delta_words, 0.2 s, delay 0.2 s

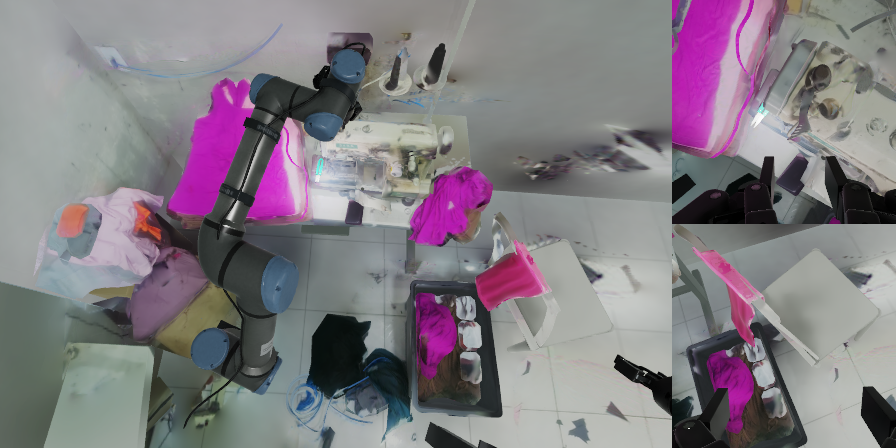R 709 915 -1, 18 88 44, 92 1 -40, 88. L 0 900 666, -9 98 20, 90 -1 45, 36. Camera 1325, 0 93 37, 100 0 0

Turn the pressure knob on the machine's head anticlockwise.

L left 14 down 29 away 76 tipnear 5 cw 1 tipright 9 open 1
